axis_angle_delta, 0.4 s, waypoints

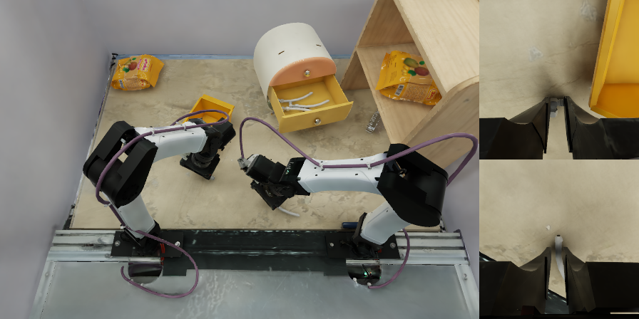R 136 -54 16, 25 22 -94, 69 -72 2, 17. L 229 152 17, 16 29 -94, 91 -41 3, 21. Camera -168 31 879, 46 1 -89, 1 -100 -1

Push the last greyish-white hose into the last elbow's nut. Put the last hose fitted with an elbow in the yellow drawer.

right position: 0.1 -0.1 2.2; rotation: 0.79 -0.59 0.20 2.2; gripper: 0.0
left position: -0.2 0.1 0.2; rotation: -0.25 0.97 0.04 0.2; gripper: 0.0
